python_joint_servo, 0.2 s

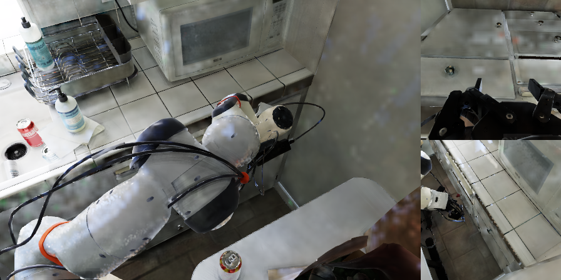R joints -43 51 32 -96 11 150 -88, 717 -124 125, 31 41 -86, -81 58 -2, 87. Camera -29 -345 1077, 57 27 -78, 43 -90 0
arm.servo_j([-0.758, 0.895, 0.558, -1.670, 0.193, 2.624, -1.540])
arm.gripper.move(0.087)

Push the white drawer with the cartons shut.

arm.servo_j([-0.777, 0.854, 0.556, -1.725, 0.199, 2.621, -1.531])
arm.gripper.move(0.088)
